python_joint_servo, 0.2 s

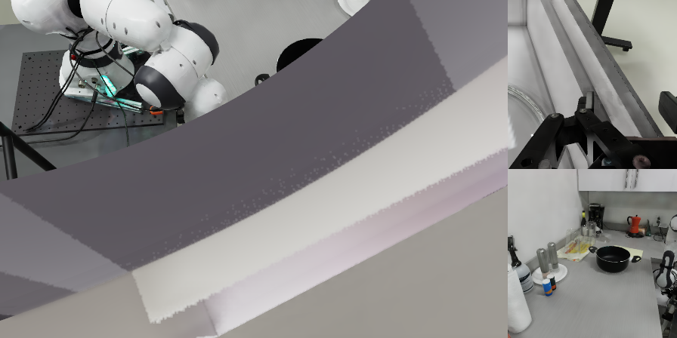R joints -39 84 -4 -103 -27 127 -18, 74 -203 -233, -85 19 -49, 6 96 27, 64. Camera 366 -777 1100, 4 38 -92, 100 -9 0
arm.servo_j([-0.678, 1.460, -0.069, -1.798, -0.472, 2.220, -0.308])
arm.gripper.move(0.064)

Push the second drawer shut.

arm.servo_j([-0.689, 1.489, -0.072, -1.761, -0.470, 2.228, -0.311])
